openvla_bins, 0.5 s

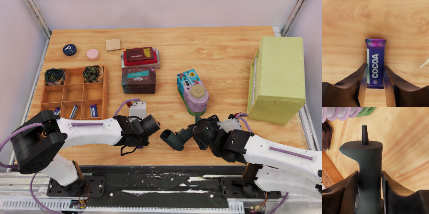R 120 85 924, -12 -27 95, 46 84 30, 35. L -82 120 985, 3 -6 100, 100 -1 -3, 25. Camera 936, -3 -48 -88

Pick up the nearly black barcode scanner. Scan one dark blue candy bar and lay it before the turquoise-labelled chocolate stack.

128 128 128 128 128 128 0 134 99 82 111 150 117 40
